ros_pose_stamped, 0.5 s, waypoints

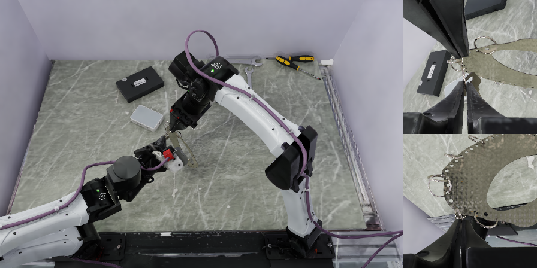R 279 57 226, 15 31 -94, -57 -74 -34, 2. L 243 89 213, 84 -53 -14, -48 -60 -64, 3. Camera -177 10 952, 51 -3 -86, -1 -100 3
right_pose: {position: {x: 0.2794, y: 0.0571, z: 0.2261}, orientation: {x: -0.934, y: 0.311, z: -0.021, w: 0.175}}
right_gripper: {position: 0.0019}
left_pose: {position: {x: 0.2426, y: 0.0894, z: 0.2132}, orientation: {x: -0.607, y: 0.446, z: -0.656, w: 0.044}}
left_gripper: {position: 0.0031}

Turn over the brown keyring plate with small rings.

right_pose: {position: {x: 0.2844, y: 0.0485, z: 0.2303}, orientation: {x: -0.929, y: 0.322, z: -0.037, w: 0.179}}
right_gripper: {position: 0.0000}
left_pose: {position: {x: 0.2439, y: 0.0859, z: 0.2175}, orientation: {x: -0.599, y: 0.447, z: -0.663, w: 0.038}}
left_gripper: {position: 0.0000}
